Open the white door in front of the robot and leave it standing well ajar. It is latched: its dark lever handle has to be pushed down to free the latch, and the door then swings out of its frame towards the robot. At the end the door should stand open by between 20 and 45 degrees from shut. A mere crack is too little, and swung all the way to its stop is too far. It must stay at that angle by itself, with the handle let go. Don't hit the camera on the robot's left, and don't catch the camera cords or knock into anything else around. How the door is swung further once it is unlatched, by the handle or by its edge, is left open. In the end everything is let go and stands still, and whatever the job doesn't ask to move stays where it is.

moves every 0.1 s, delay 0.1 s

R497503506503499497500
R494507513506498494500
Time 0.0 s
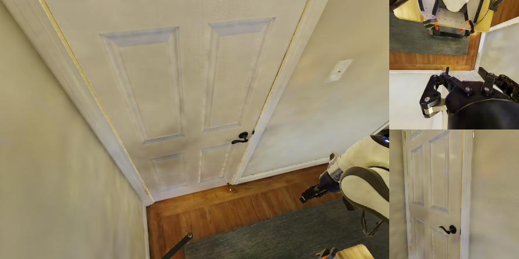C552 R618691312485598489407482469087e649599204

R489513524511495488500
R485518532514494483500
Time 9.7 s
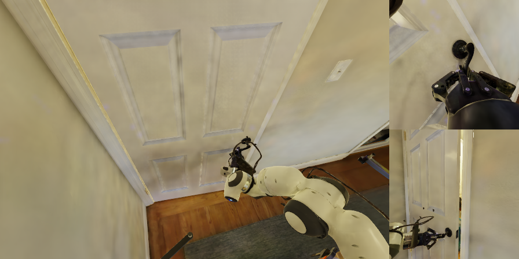C552 R576757413528510595570566472015e599653295

R505510436492509516490
R503509432493509517490
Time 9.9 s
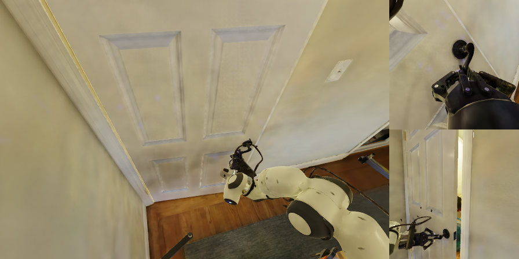C552 R576756407530514594564571469015e599649294

R501508430493509518490
R500507430493509518490
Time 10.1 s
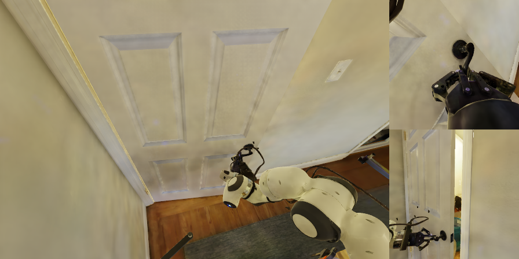C552 R576755401532517593557575466015e600644292

R498506428494509519490
R496506428495509519490
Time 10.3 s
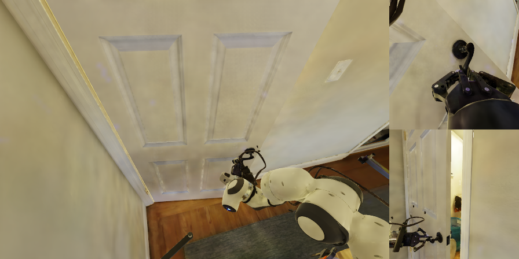C552 R576754394534521592549579464015e600640290

R495505429495508519490
R493504429496508519490
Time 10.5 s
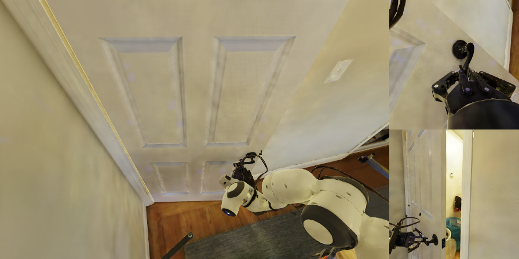C552 R576753387536524590541583462015e601636288

R491503429496508520490
R490503431497508520490
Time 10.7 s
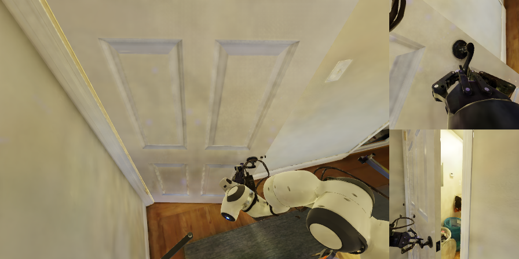C552 R575752380538527589532586460015e601632285

R488502431498508520490
R486501431498508520490
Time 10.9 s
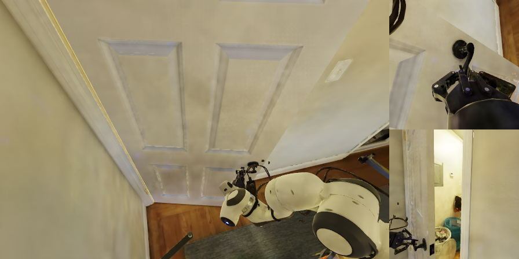C552 R574751372539530587523588459015e601629283

R486501435499507520490
R485500436499507520490
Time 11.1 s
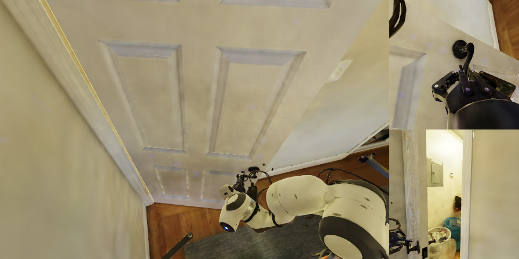C552 R573750365540533586514590459015e602625280

R484500440500506519490
R484500446500505517490
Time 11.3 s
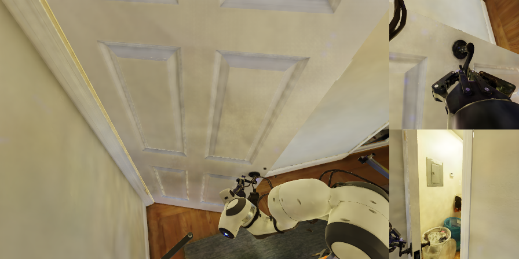C552 R572748358541535584505591460015e602623277

R487502458499503513490
R487503464499502511490
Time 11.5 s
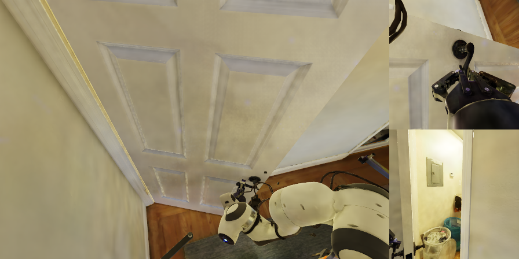C552 R571748352541537584497592461015e602621275

R488503469499502509490
R489503472499503508490
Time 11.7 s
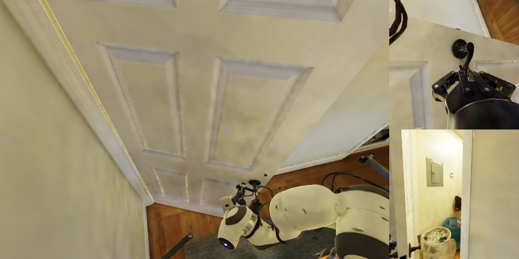C552 R570747348540538583493592461015e602619273

R489503473499503508490
R489503474499502507490
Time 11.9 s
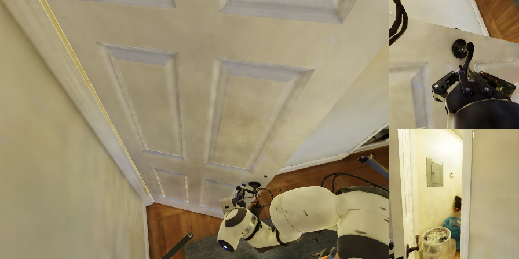C552 R570747346540538583491592462015e602619272

R490503478499502507490
R490504479498502506490
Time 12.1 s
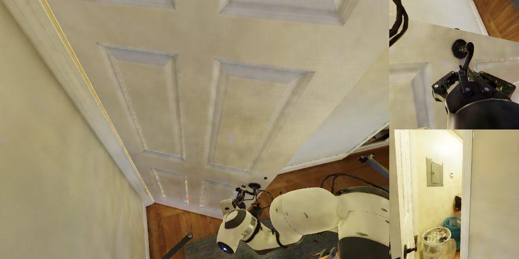C552 R569747344541539583489592462015e602618272

R490504479498502505490
R490503479499502505490
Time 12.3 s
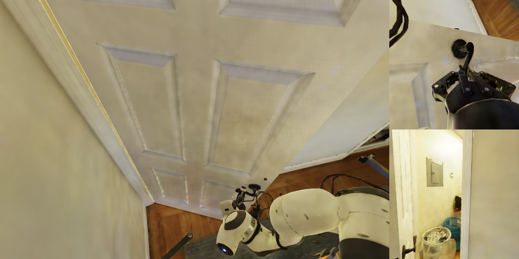C552 R569747343541539582488592462015e601618271

R490503479499502505490
R491503482499501505490
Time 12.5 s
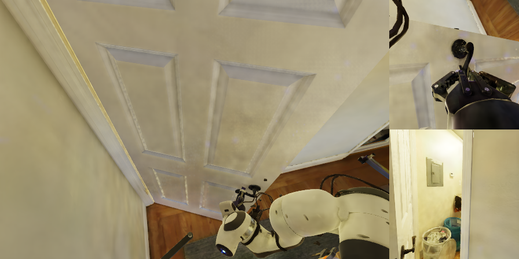C552 R568747342541539582488592462015e601618271

R491503484499501505490
R492503487499500504490
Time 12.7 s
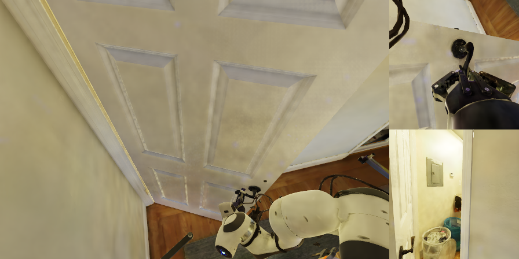C552 R568747341542539582487592462015e601618270

R493503488499500504490
R493503488499500504490
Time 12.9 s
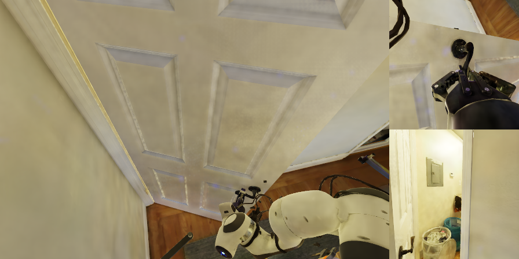C552 R568747340542539582487592463015e601618270

R493503488499500504490
R493503488499500504490
R493503488499500504490
R496501494499500504540
R500500499499500504540
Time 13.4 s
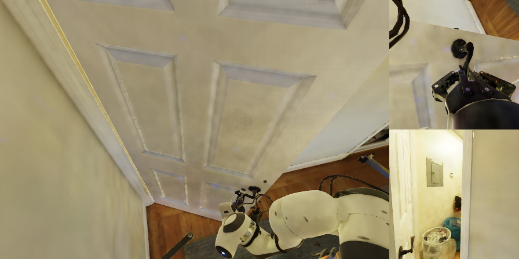C552 R568747340542540582487592463015e601618270

R500499499499500504540
R504496500500500501540
